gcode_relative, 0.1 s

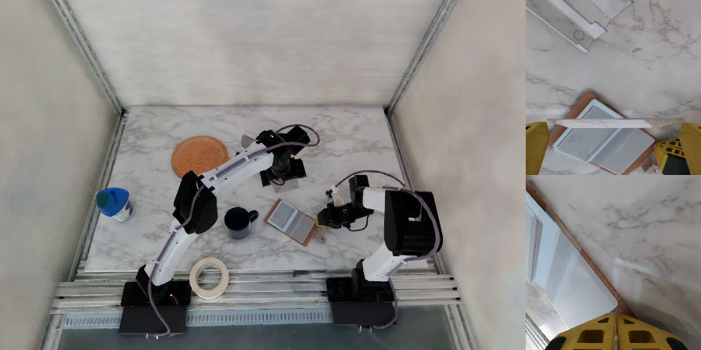R 220 -205 12, 2 64 -77, 2 -77 -64, 0. L 334 -85 121, 17 -19 -97, 13 -97 21, 84. Camera -160 16 970, 51 -3 -86, -2 -100 2

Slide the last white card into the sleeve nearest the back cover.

T2 G91 G1 X-6.2 Y-1.1 Z-3.3 A-0.3 B2.1 C3.5 S78.5
